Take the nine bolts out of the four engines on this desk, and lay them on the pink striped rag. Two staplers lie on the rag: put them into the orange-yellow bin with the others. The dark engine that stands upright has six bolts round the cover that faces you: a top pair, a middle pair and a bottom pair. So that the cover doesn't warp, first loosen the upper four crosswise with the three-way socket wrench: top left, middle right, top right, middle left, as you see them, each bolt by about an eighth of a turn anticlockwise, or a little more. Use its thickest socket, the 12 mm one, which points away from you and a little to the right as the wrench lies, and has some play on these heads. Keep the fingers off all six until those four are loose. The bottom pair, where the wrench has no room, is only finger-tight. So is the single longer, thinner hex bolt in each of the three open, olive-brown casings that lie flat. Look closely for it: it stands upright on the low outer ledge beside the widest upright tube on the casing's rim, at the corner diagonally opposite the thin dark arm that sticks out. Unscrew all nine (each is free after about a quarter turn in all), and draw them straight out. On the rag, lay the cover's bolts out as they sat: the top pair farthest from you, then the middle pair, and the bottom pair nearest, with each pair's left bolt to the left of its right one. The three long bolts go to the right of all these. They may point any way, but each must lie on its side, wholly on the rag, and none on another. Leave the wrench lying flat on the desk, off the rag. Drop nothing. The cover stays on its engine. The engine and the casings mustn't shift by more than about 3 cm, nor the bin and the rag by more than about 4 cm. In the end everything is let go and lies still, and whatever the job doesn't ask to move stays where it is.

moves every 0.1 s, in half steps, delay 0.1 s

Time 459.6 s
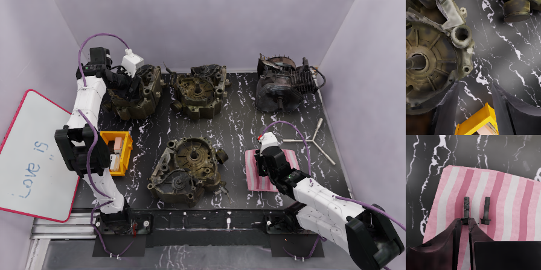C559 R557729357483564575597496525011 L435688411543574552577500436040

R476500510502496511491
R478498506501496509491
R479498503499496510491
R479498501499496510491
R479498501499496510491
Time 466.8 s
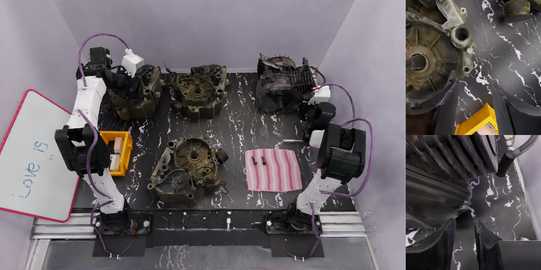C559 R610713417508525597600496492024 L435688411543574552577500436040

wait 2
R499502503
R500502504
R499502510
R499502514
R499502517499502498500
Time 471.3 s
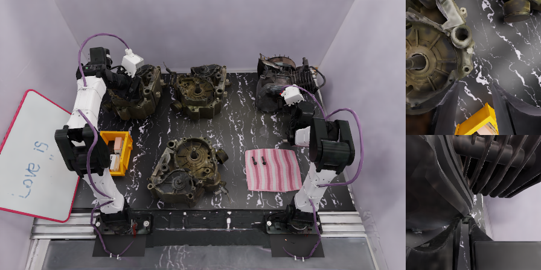C559 R609714421526519595573431494010 L435688411543574552577500436040

R496504481501498495491
R497502483
R496502486
R497502488
R497502488
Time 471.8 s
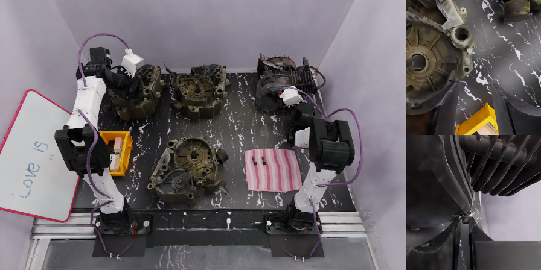C559 R609714420526518595571430494010 L435688411543574552577500436040

R497502488
R497502488
R498502489
R499500494
R498500497
hold
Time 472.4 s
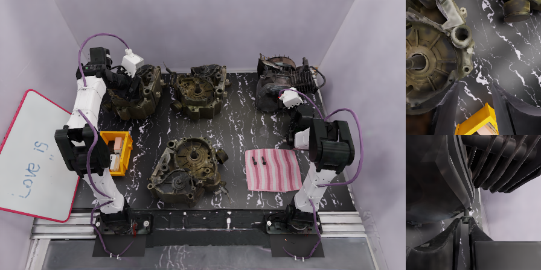C559 R609714419526517595571430493010 L435688411543574552577500436040

hold
hold
hold
hold
hold
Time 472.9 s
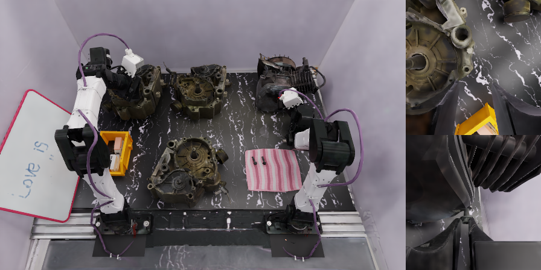C559 R609714418526517595571430494010 L435688411543574552577500436040

R498500489
R499500479
R497502464
R496502458
R494502447
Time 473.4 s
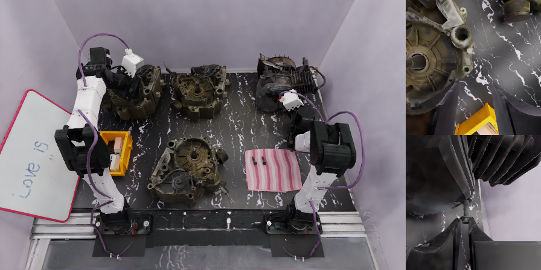C559 R609714414526518595571430494010 L435688411543574552577500436040

R495500440
R482490434501500509491
R469474435500498516491
R460472440499498522491
R450488439492498526491
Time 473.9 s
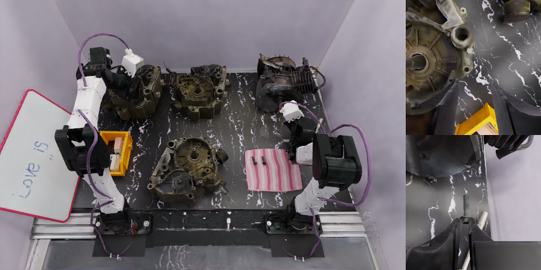C559 R605713399524523594574433498010 L435688411543574552577500436040

R447512434482500532491
R446530428474500534491
R447532422472502535491
R449534418469504534491
R448540417467504534491
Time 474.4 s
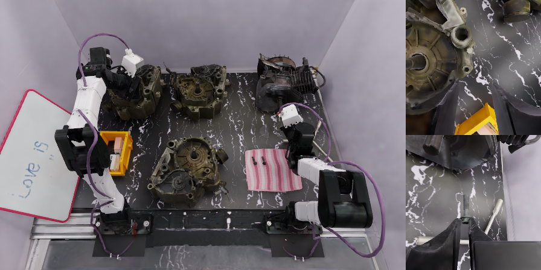C559 R593710387515533593584446505010 L435688411543574552577500436040

R449542414465504535491
R450544411464504533491
R452544410464506533491
R450542411464504533491
R452540410464506533491
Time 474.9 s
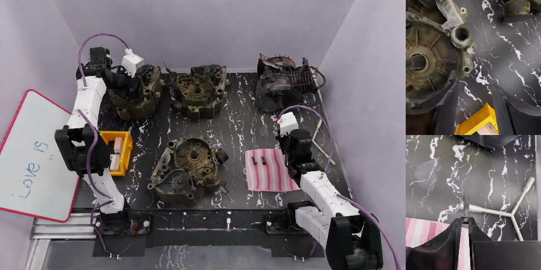C559 R581712372505548588593465514010 L435688411543574552577500436040

R452534415466506532491
R450526416466506532491
R448518419468506533491
R449510421470506532491
R449510430474506531491
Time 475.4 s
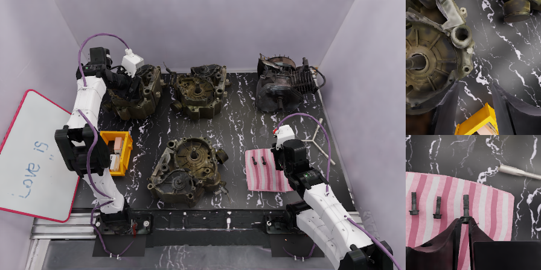C559 R570718354492564576597487520010 L435688411543574552577500436040

R455512440477506528491
R465516453481508523491
R479522473486508515491
R490530487492508510491
R498536497493508504491
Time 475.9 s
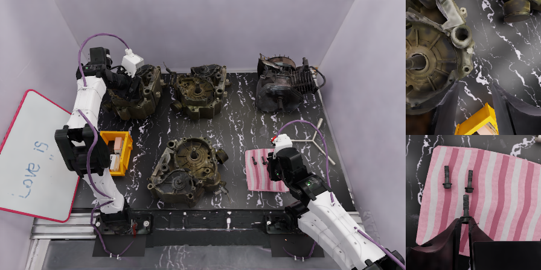C559 R565720347486568571598500520010 L435688411543574552577500436040

R500532500497506502491
R496518509
R496510516504504502491
R496512516505504501491
R496512516
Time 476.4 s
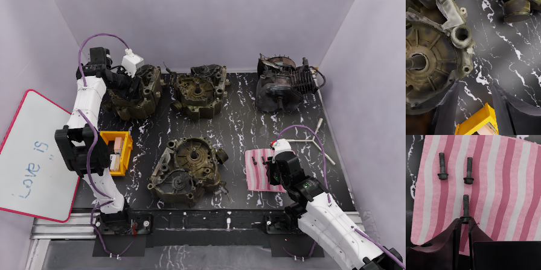C559 R565726345486571569598501519010 L435688411543574552577500436040

R496516514
R499510514
R499504514
R500498516
R501498513
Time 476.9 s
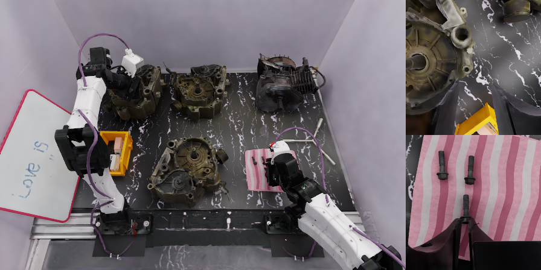C559 R564728345485570570598501519010 L435688411543574552577500436040

R501500513
R503500512
R502500511
R502498508
R500496504
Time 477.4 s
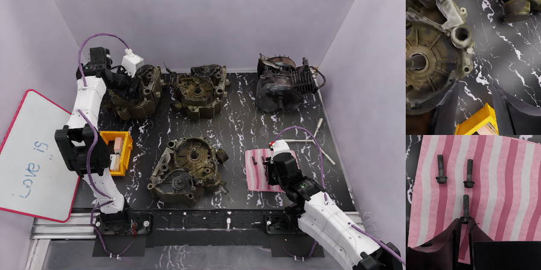C559 R565728346487570570598501518010 L435688411543574552577500436040

hold
hold
hold
hold
R500500500498498501515
R499500498498498501515
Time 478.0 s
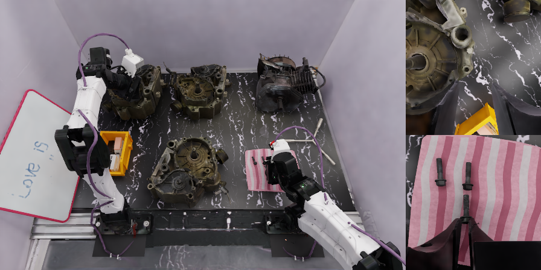C559 R565728347487569571599501517011 L435688411543574552577500436040

R499500498498498501514
hold
hold
hold
hold
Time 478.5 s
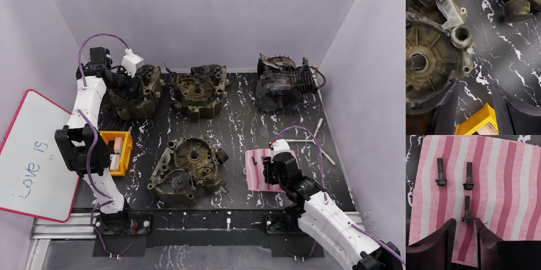C559 R564728347487569571598501517024 L435688411543574552577500436040

hold
hold
R500488500
R500474500
R501444521505502501500
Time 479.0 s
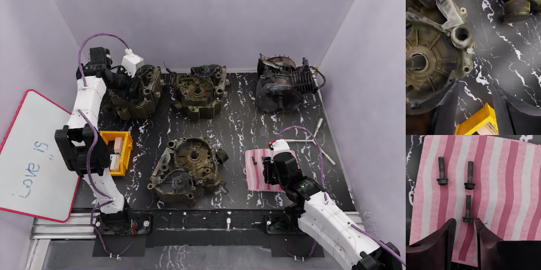C559 R564728346486570570598501518024 L435688411543574552577500436040

R499414542511506503500
R498422571517510506500
R496448584518510508500
R495474594522510510500
R491474580522508510500
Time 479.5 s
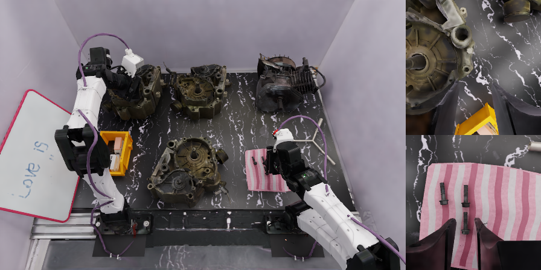C559 R566720356491568573599502511024 L435688411543574552577500436040

R486462590530506512500
R484456598534508515500
R487452615537510515500
R487454596533510513500
R487448600536510514500
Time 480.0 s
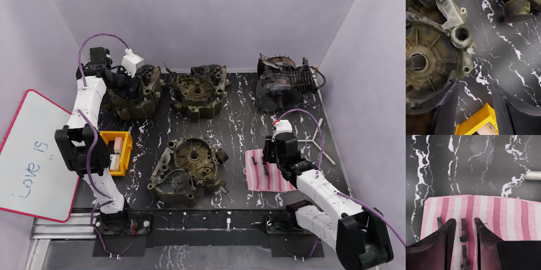C559 R565723369493562578600505506024 L435688411543574552577500436040

R484436607541512518500
R486434622543514518500
R490442601535514516500
R491438603537514515500
R493434606540516516500
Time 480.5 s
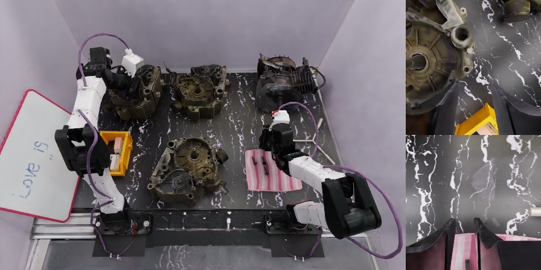C559 R563720383493552585599510503024 L435688411543574552577500436040

R497436620542518517500
R499446596536516514500
R500442598537518515500
R499436600537518515500
R499436608538520517500
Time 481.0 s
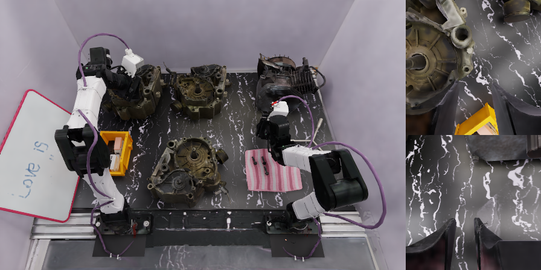C559 R562718401496539592599516497024 L435688411543574552577500436040

R501444592534518515500
R504448577529516513500
R506450566525512511500
R506450561524512509500
R506458553520510507500
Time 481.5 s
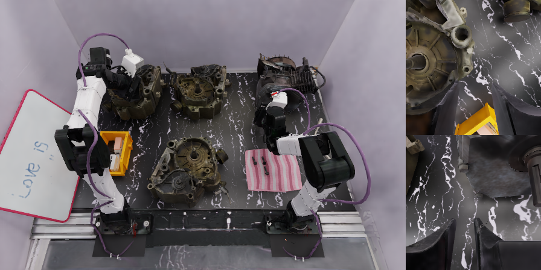C559 R562715412499531595598520494024 L435688411543574552577500436040

R503464545516508507500
R504466537516508507500
R504466535513508506500
R503468533513506506500
R504470535512506505500
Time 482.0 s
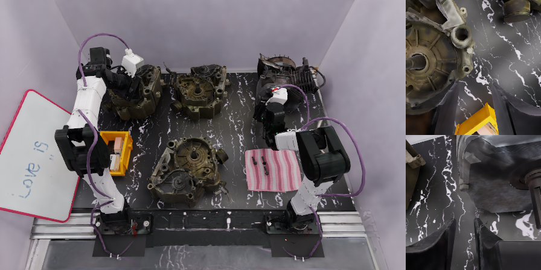C559 R562714416500528596598521494024 L435688411543574552577500436040

R506472534510506506500
R505474527510506506500
R502474520510504506500
R500474516510504506500
R499476514510504506500
